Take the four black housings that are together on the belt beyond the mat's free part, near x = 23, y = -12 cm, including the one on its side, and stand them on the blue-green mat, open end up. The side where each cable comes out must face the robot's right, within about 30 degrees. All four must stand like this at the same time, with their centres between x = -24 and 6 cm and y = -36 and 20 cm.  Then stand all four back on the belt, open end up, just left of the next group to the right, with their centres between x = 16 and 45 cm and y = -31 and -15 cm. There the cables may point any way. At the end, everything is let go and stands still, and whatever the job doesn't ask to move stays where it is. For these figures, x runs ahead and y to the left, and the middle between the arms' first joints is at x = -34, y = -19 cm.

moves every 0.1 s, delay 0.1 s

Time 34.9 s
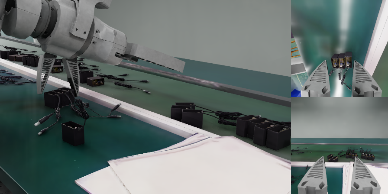C515 R509528429570537561566500425119e375478337 L439564506500593465572524565106e383418536

L503461503
L502476502
L502490502
hold
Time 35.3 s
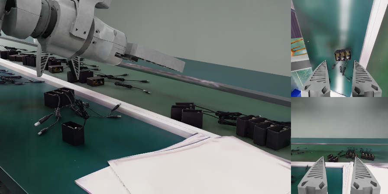C515 R509528429570537561566500425119e375478337 L440553506501594465573523565106e379411535

hold
hold
hold
hold
hold
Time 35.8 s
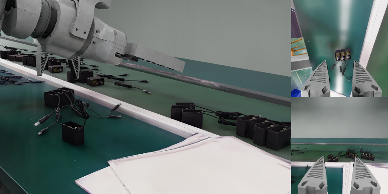C515 R509528429570537561566500425119e375478337 L440553506501594465572524565106e378411535

hold
L500515500500496500508
L500530499500493500508
L499524500500495500505
L499518500
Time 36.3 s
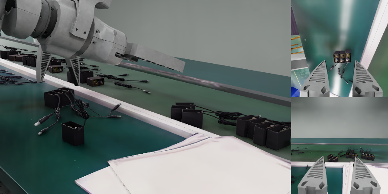C515 R509528429570537561566500425119e375478337 L440559506503594465569524569112e379415536

L501518501
L502518500
L502514501
L503510502
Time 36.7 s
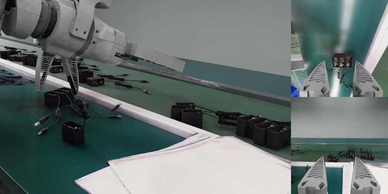C515 R509528429570537561566500425119e375478337 L439565506503593464567525570113e381418537

L503508502
L503505502
L503503502
L504502502501500499460
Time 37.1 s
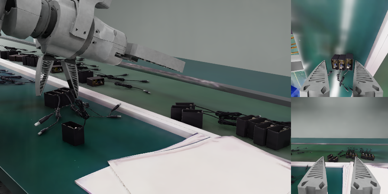C515 R509528429570537561566500425119e375478337 L439568506502593464567525570113e382420537

L504501502501500499460
L503501502501501500473
L502501501501501500486
L502501501501500500486
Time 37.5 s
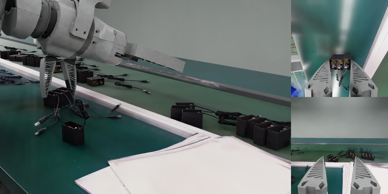C515 R509528429570537561566500425119e375478337 L439568506502594465568524570082e383420537

L502501501500500499486
L501486501
L502471501
L502461501
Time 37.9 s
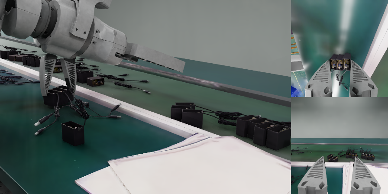C515 R509528429570537561566500425119e375478337 L439565506503594465568524569082e381418537

L501460501
L501475501
L501491501
hold
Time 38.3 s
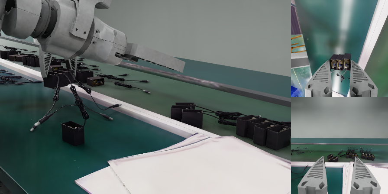C515 R509528429570537561566500425119e375478337 L440553507503594465568523569082e377411535

L498499498
L499499498
hold
hold
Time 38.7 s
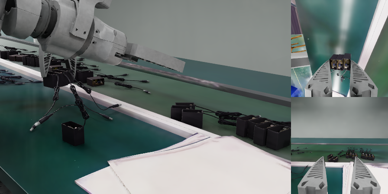C515 R509528429570537561566500425119e375478337 L440553506503594465568524569082e376411535

hold
L511485503500492500490
L522470506500483500490
L529464513502480500490
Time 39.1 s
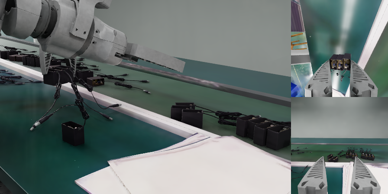C515 R509528429570537561566500425119e375478337 L442549505505593464562525574082e376410534

L528464514502480500490
L529466514502480500490
L530467515502480500490
L531474515502481500490
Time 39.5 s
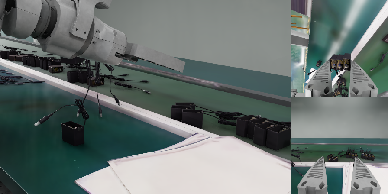C515 R509528429570537561566500425119e375478337 L454535509515593467538525589082e374404532

L531480515502482500490e508496497
L521489511502489500490e506499499
L520497511501489500490
L530496511500486500490
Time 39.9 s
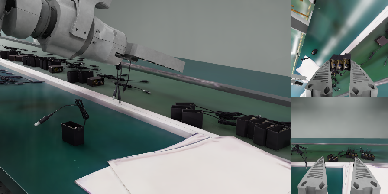C515 R509528429570537561566500425119e375478337 L464527513522594472518524595082e378402530

L529496512501488500490
L530500512502488500490
L534503512501486500490
L533504512501487499490
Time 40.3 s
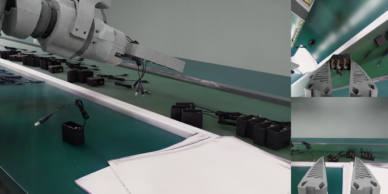C515 R509528429570537561566500425119e375478337 L476526516526594476499525597082e385401528

L532505513502487500490
L535505513501486500490
L533505513501488500490e523509496
L532505513502488500490e523510496
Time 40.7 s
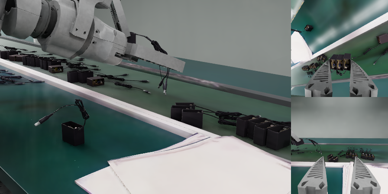C515 R509528429570537561566500425119e375478337 L489527521530593482481525595082e395402525

L534506512501486500490
L533505512501487500490
L533506512501486500490
L534507512501485500490
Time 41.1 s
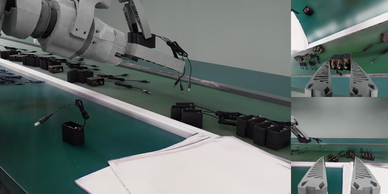C515 R509528429570537561566500425119e375478337 L501528524533594487464525590082e404406523

L528506511502488500490
L525511507502486501490
L527516505501482500490
L520526498501482500490e513516499
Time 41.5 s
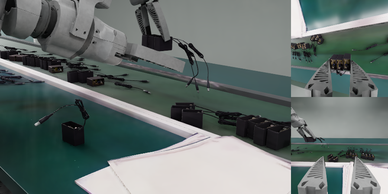C515 R509528429570537561566500425119e375478337 L513530527535594495446525580082e413409519

L511533491501483501490e509517502
L504530488500487501490
L497529487500489500490
L492529484500489500490
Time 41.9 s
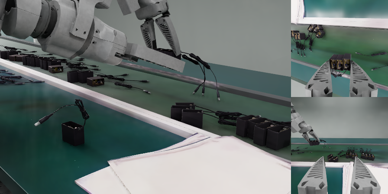C515 R509528429570537561566500425119e375478337 L517541523535594503430524567082e417415519

L488532482501489501490
L492522489501493501490
L492523488500493501490
L491526488500492500490
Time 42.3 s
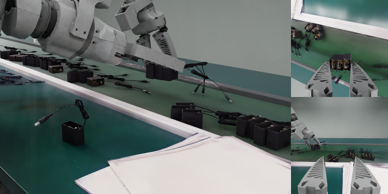C515 R509528429570537561566500425119e375478337 L515551517535594507422524558082e418417519

L489527485501492501490
L491522487501493501490
L494514492500496501490e502512503
L496512494e500512504
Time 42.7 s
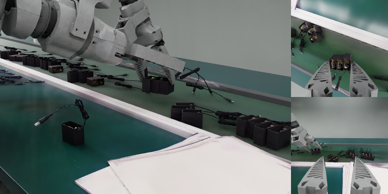C515 R509528429570537561566500425119e375478337 L511559512533594510417524550082e421422518

L496513498
L496512498
L498509498
L499506499
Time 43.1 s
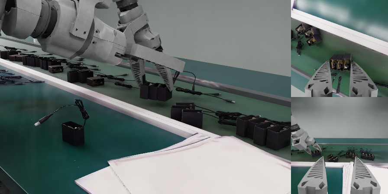C515 R509528429570537561566500425119e375478337 L510564510532594510416524549082e421425519

L499505499
L500505500
L500506500
L500506500
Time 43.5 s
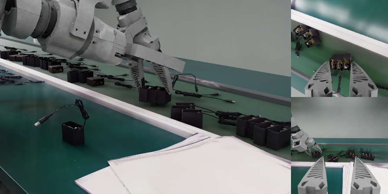C515 R509528429570537561566500425119e375478337 L509566509532594510416524549082e422426519

L501505502
L501504502
L501502503501500499526
L501501503501500499526
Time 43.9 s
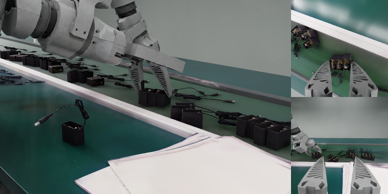C515 R509528429570537561566500425119e375478337 L509567509532594510416524549084e422427519

L501500502501500500519
L501500503
L500500502
hold
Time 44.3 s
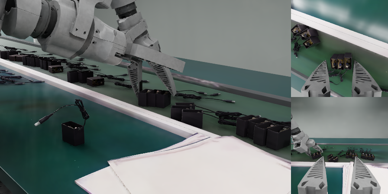C515 R509528429570537561566500425119e375478337 L510567509533594510416524549105e422427518

hold
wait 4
L499477499
L499454497
L496455490501507499460
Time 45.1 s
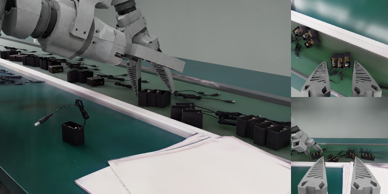C515 R509528429570537561566500425119e375478337 L509562508532594511416523550105e421425519

L490471483501514499460
L484483477501518500469e485485506
L484487474501520500494
L483489471501520501500
